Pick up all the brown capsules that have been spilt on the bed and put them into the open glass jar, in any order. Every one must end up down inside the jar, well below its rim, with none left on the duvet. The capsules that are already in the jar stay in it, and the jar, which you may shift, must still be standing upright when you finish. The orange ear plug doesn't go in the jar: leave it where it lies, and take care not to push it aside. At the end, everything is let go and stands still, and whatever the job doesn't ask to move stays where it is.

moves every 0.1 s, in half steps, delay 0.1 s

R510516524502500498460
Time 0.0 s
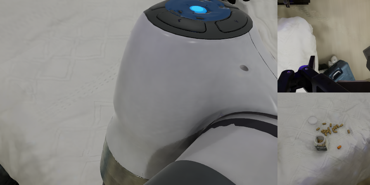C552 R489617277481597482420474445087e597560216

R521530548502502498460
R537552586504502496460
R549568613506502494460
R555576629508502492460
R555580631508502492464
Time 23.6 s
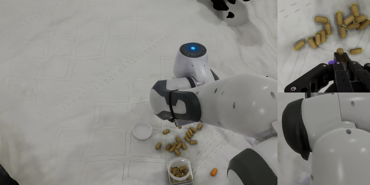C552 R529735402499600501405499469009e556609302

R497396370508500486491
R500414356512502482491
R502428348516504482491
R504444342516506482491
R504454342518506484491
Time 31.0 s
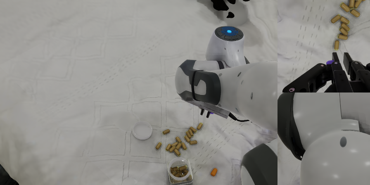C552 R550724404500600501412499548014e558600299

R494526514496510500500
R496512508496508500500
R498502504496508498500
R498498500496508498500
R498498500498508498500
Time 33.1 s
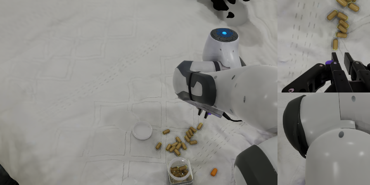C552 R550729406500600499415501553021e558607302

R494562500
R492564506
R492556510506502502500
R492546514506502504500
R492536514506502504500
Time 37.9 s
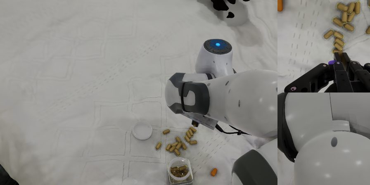C552 R542728396499600501415499552009e554599296

R450430345514504482491
R452442345516506482491
R454448347516506484491
R460464366514506486491
R467476386512506490491
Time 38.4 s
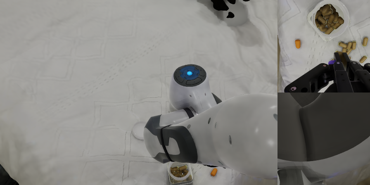C552 R529717369509599508414504551009e547581275

R481494422510506494491
R493506452508506496491
R504510482506506498491
R508508502506506498491
R504500512506506498491
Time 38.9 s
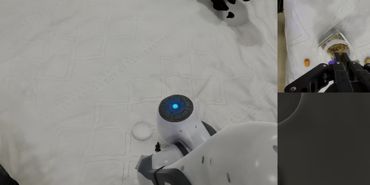C552 R525719353512599510415505552009e546576266

R500496516506506498491
R498494518506504498491
R498494518506504498491
R498494518506504498491
R498494518506504498491
R500494516506504498491
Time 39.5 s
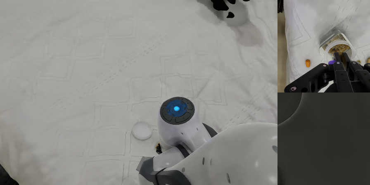C552 R526719353512599511415504553009e546576266

R498496514
R498498510
R496500506
R498502506
R500502504
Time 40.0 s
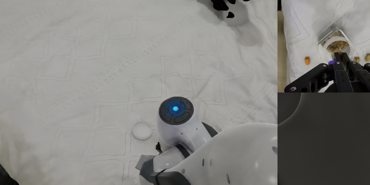C552 R525718354513598513416504554009e546576266

R500504504
R502504502
hold
hold
hold
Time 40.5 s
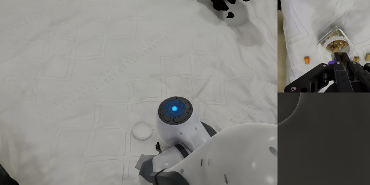C552 R526718355513598513416504554009e545576266

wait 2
R500506500
R500512500
R502526500
R502536502
R502540504
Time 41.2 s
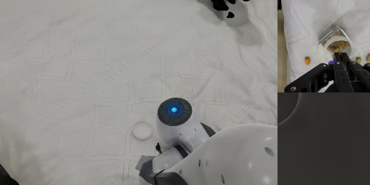C552 R526720355514598513416505554009e544577266

R498540504
R496532504
R494528504
R494524504
R492522502498500506491
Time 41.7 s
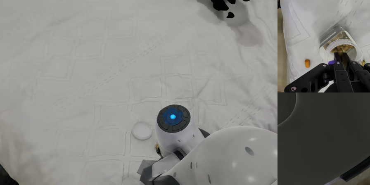C552 R527725355515598514416506554009e542580269

R494522502498500506491
R494520502498500506491
R494516502
R492512502
R492508500498498506491
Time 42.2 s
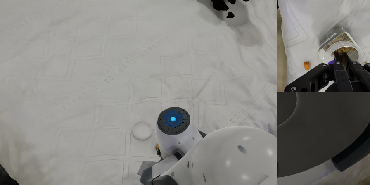C552 R528728356515598514416506554009e541582270

R492506500498498506491
R492504500498498506491
R492504500498498506491
R494504500
hold
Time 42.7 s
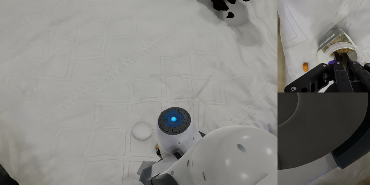C552 R527729356514598513416504554009e541582271

hold
hold
hold
hold
hold
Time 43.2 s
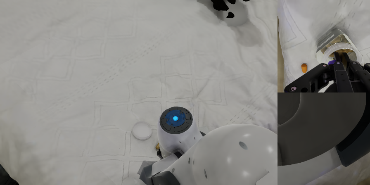C552 R527729356513598513416504554009e541582272

hold
R502498498500500500514
R500498498500500500507
R500482494500500500506
R500468492
R496442486
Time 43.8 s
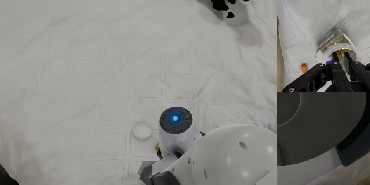C552 R526729356512598513416504554015e542582271

R496420480
R494410508496508500500
R494406536494516502500
R495430582490532506500
R493456620490542508500
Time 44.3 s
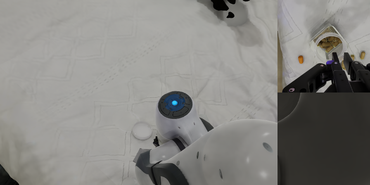C552 R523717360510599513417501556015e544578269

R492490640488550510500
R488520648488552510500
R484552646486554508500
R480572642486554508500
R479584620486548506500
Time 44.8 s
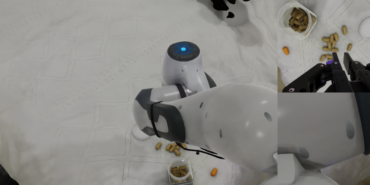C552 R523713384503600505436498577015e545587281

R481586600488540506500
R483578568492528502500
R484566544494518500500
R486546524496512498500
R488530512496508498500
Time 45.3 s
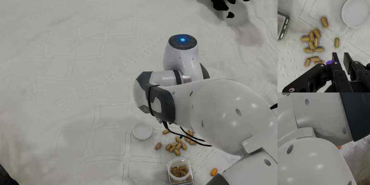C552 R522726399499600501450498587015e544605294

R490514506496508498500
R494506502496508498500
R496502500496508498500
R498502498496508498500
R500502496496506498500
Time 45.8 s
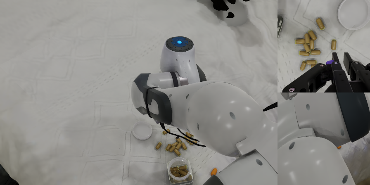C552 R520729400499600502450498587015e543609296

R500504496496506498500
R500502498496506498500
hold
hold
hold
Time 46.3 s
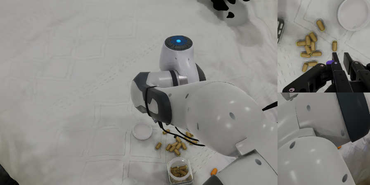C552 R520729400499600500453500588015e544609296

hold
hold
hold
hold
R500516500500498498511
R498532500500498498511
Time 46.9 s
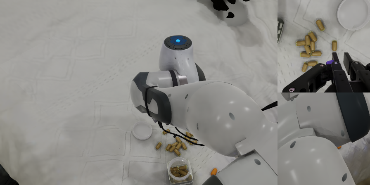C552 R520729400500600499453500588016e543610296

R498550500500498498509
R498560502
R498560506
R498552512504498500500
R496542514506498502500
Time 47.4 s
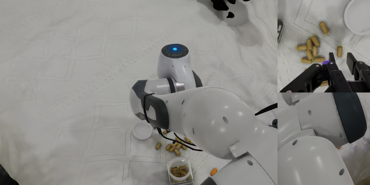C552 R520738398501600497453503588026e543614298

R496532514506498502500
R494526514506498502500
R494520512
R494520512
R496520512
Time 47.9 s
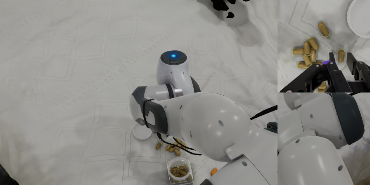C552 R520743398501600497452503588026e543619299

R496516512
R498512510
R498508508
R498506506
R496504506
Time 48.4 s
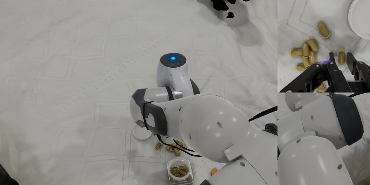C552 R520745399502600497452503588026e543620300

R496504506
R498504506
R498504506
R498504506
R498502504
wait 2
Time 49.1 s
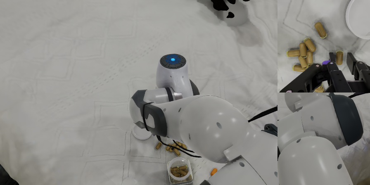C552 R520746400501600500452501588026e543621300

hold
R500500496
R500498496
R500498496
R500496496
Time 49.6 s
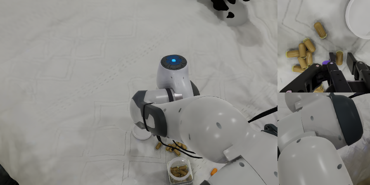C552 R520746400501600500452500588026e543621300

R500496498
R500496498
R500496498
R500496498
R500496498
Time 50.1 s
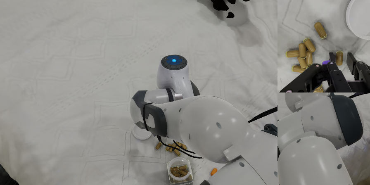C552 R520746400500600500452500587026e543621300

R500496498
hold
hold
hold
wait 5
R502502500500500500473
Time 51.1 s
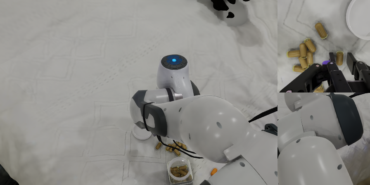C552 R520746399500600500452500587026e543620299

R502502500500500500473
R502502500500500500476
R500500500500500500486
R500486502500500500491
R500474502500500500491
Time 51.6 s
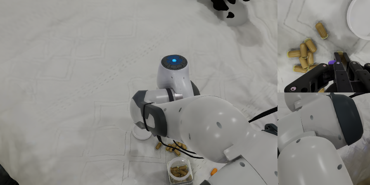C552 R520746399500600500452500587009e543619299

R502444494500500500491
R504420486
R508400458
R513386432498500496491
R517392400502500490491
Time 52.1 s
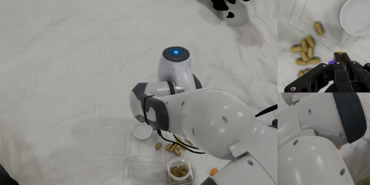C552 R519735399499600501452498588009e543612296

R523400378506500486491
R526418364510500484491
R528432354514502484491
R530448350516504484491
R532458350516504484491
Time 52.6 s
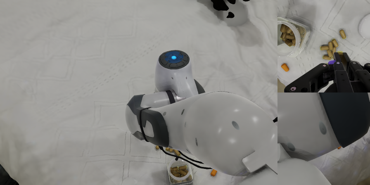C552 R520720380505600505450498587009e540591280

R530472366514504486491
R529482386512504490491
R523492420510504494491
R521500450508506498491
R516500478506506500491
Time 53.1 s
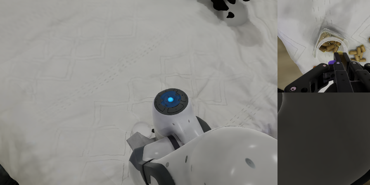C552 R524718356512599511450497586009e541579265

R512500500506504500491
R506494512506504500491
R500490516506504500491
R496488518506504500491
R496488518506504500491
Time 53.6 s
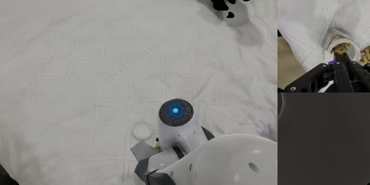C552 R526720352513599511450497587009e541577263

R496488518506504500491
R496488518506504500491
R496490516
R498492512
R498494510
R498498506
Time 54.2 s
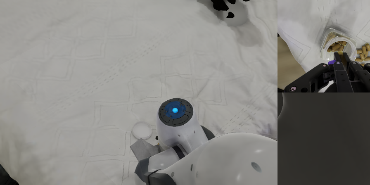C552 R526719354513598513452495587009e542577263

R498500504
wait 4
R502510502
R502516502
R504530504
R504540506
R502546508
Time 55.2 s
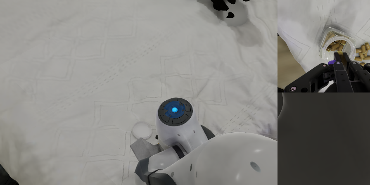C552 R526719354513598513452495587009e541578263

R500546510
R498538508
R496534508
R496530508
R494528508
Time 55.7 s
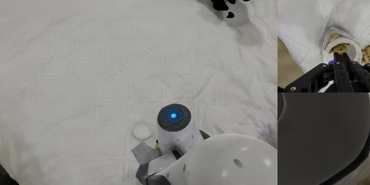C552 R527725355515598513452496588009e539581266

R496528508
R496528508
R496524506
R496518506
R494514504
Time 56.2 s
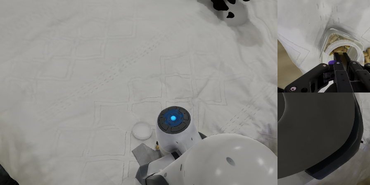C552 R527727355515598513453495588009e538582268

R494512504
R494512504
R494512504
R496510504
R498508502
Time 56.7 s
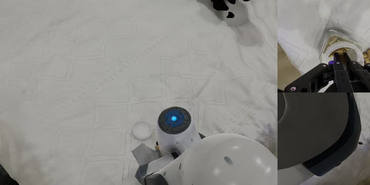C552 R527728356514598513452495588009e538583268

R500504502
hold
hold
hold
hold
